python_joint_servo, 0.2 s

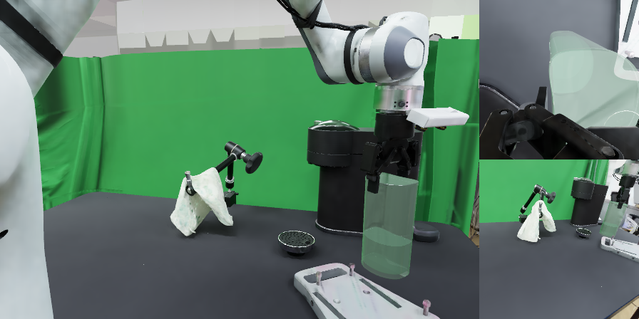R joints -31 32 1 -93 0 124 -79, 592 -342 187, 0 1 -100, -74 67 0, 83. Camera -127 -261 388, 92 33 -20, 33 -94 0
arm.servo_j([-0.547, 0.555, 0.024, -1.621, 0.005, 2.168, -1.378])
arm.gripper.move(0.083)

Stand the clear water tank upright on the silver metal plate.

arm.servo_j([-0.544, 0.555, 0.022, -1.619, 0.003, 2.164, -1.375])
arm.gripper.move(0.079)
